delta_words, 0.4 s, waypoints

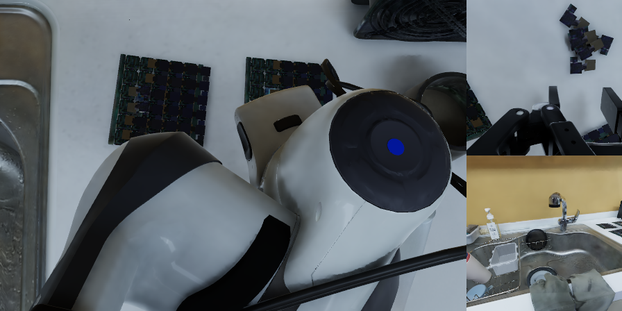R 115 656 80, -2 100 0, -42 -1 -91, 41. Camera 699, 12 97 23, 99 -12 0

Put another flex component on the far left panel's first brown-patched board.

R right 21 down 11 near 23 ccw 21 tipright 1 close 1
